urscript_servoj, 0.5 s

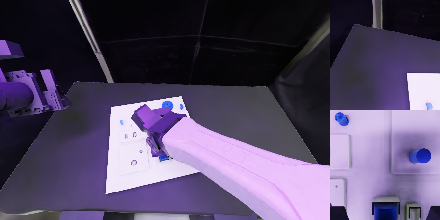R joints 45 103 72 -43 10 32, 251 -9 38, 30 5 -95, 21 -98 1, 29. L joints 12 73 72 -40 0 -1, 338 319 218, 73 15 -66, 21 -98 1, 73. Camera 121 -17 510, 57 0 -82, 1 -100 0
servoj([0.7831, 1.8050, 1.2497, -0.7575, 0.1770, 0.5523]) # right
rq_move(156) # right
servoj([0.2055, 1.2798, 1.2544, -0.6976, 0.0074, -0.0159]) # left
rq_move(3) # left

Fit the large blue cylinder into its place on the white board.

servoj([0.7845, 1.7707, 1.2194, -0.7259, 0.1836, 0.5519]) # right
rq_move(255) # right
